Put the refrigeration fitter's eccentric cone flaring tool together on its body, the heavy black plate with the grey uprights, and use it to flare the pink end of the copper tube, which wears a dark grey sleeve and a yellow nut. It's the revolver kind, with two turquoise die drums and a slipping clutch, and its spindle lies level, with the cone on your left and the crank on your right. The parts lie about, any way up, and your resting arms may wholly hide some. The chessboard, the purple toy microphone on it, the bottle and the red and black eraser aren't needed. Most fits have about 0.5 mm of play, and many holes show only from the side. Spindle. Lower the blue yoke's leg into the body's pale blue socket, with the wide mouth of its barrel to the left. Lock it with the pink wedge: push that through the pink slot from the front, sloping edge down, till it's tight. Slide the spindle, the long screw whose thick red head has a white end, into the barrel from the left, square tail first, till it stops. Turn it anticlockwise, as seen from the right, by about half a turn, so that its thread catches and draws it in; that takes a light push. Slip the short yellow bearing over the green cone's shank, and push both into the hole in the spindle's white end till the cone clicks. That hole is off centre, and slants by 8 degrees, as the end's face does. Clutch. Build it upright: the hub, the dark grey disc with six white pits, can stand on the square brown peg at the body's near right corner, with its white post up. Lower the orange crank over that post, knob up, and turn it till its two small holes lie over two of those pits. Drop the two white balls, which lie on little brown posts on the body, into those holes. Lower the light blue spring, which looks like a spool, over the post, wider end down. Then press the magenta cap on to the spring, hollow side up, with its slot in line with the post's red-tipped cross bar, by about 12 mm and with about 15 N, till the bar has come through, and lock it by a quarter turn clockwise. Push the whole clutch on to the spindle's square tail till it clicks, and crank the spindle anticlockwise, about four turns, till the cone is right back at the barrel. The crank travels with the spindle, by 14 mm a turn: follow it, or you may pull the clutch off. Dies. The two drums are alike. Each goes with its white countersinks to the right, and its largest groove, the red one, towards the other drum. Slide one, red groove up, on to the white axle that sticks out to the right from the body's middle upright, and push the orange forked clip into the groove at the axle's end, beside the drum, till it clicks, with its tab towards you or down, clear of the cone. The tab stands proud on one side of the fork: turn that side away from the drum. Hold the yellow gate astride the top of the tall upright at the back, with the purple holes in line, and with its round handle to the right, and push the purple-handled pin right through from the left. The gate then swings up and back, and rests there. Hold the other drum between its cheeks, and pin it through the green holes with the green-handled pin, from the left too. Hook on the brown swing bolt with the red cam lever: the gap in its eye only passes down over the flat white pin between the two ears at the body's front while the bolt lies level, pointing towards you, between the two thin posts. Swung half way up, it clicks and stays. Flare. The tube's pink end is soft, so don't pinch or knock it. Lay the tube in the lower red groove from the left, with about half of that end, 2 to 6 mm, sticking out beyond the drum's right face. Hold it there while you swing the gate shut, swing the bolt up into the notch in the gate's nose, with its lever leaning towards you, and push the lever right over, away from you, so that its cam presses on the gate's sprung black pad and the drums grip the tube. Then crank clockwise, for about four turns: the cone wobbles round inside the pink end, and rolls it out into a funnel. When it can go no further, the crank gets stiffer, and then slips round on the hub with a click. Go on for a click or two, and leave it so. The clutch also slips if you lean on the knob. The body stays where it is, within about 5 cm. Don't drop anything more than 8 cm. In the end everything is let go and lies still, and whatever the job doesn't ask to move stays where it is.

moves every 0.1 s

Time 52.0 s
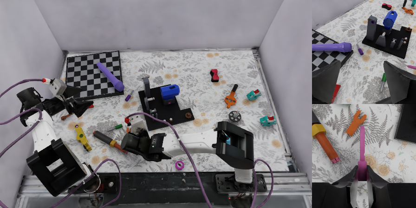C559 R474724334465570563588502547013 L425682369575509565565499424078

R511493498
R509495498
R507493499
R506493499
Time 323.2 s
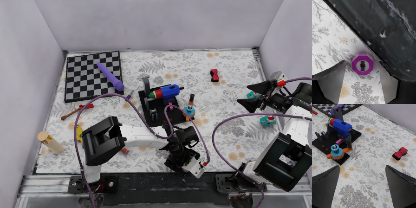C559 R581682369422508563563501578080 L521738310537587467433500426059

hold
L500500499500500500464
L499500499500500500464
L500500499500500500474
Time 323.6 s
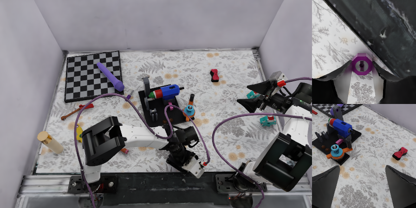C559 R581682369422508563563501578080 L521738310537587467433500426035

L500500499500501500488
L500500499500501500488
L500500500500501500488
L499492499
L499484499
L499471499
L499458499
L502450500
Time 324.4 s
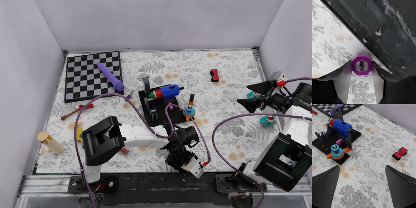C559 R581682369422508563563501578080 L519735310533588466433496426035

L505445502501500496490
L504454502502500495490
L502467501501500496490
L501477500501500497490
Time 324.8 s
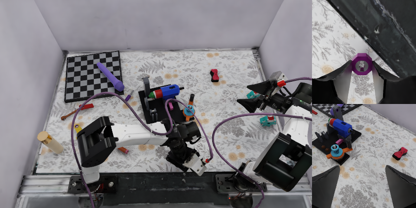C559 R581682369422508563563501578080 L520728310534588466433497426036

L503480501501500497490
L504480502501500496490
L505479502501500496490
L506481502502500495490
